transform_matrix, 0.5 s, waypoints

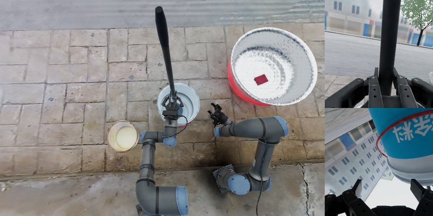R 550 -427 220, 83 48 27, -55 72 42, 88. L 676 -133 566, 89 -45 1, -44 -88 18, 27. Camera 399 51 1555, 21 -8 -97, -37 -93 0
right matrix: -0.005 -0.554 0.833 0.550 0.497 0.721 0.483 -0.427 -0.868 0.416 0.272 0.220; gripper: 0.088
left matrix: 0.074 -0.443 0.894 0.676 0.161 -0.879 -0.449 -0.133 0.984 0.177 0.006 0.566; gripper: 0.027

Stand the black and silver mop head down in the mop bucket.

right matrix: -0.006 -0.553 0.833 0.550 0.498 0.721 0.482 -0.427 -0.867 0.418 0.271 0.220
left matrix: 0.136 -0.428 0.893 0.709 0.262 -0.854 -0.449 -0.071 0.956 0.295 -0.004 0.531; gripper: 0.000
